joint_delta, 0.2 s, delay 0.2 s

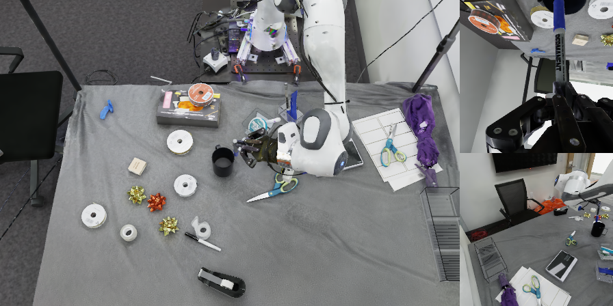R joints 20 50 -22 -68 -34 81 112, 630 -141 279, -42 -76 -49, 91 -39 -17, 11. Camera 1208 -183 1381, -45 1 -90, 0 100 1

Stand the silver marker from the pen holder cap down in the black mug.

R517521479454456539554489
